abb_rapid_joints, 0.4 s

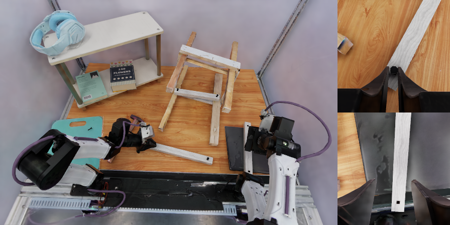R joints -20 40 40 -56 -6 -9, 163 -354 127, 56 -10 -82, -17 -99 0, 55. L joints -31 76 13 31 40 23, 195 73 45, 23 -89 -40, -97 -24 -2, 9. Camera -173 15 846, 57 -1 -82, 3 -100 3
T_ROB_R: MoveAbsJ [-20.3,39.7,39.9,-56.2,-6.2,-9.0], vmax, fine, tool0;
T_ROB_R: g_MoveTo 54.7;
T_ROB_L: MoveAbsJ [-30.5,75.9,13.3,30.8,40.4,23.4], vmax, fine, tool0;
T_ROB_L: g_MoveTo 8.6;

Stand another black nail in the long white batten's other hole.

T_ROB_R: MoveAbsJ [-14.0,35.2,36.7,-59.1,-8.5,-14.1], vmax, fine, tool0;
T_ROB_R: g_MoveTo 53.9;
T_ROB_L: MoveAbsJ [-29.7,73.2,14.1,24.2,41.3,24.4], vmax, fine, tool0;
T_ROB_L: g_MoveTo 23.5;
